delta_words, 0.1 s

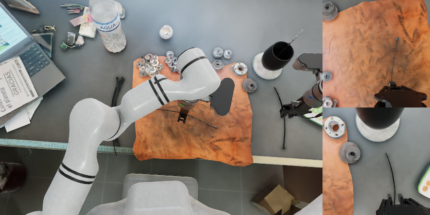R 435 710 169, 3 99 -10, 100 -3 -2, 22. L 82 709 173, 3 100 -1, -28 0 -96, 3. Camera 739, 1 96 26, 100 -1 0

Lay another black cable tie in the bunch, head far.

R right 0 open 1 L right 2 up 28 away 1 tipaway 0 close 3
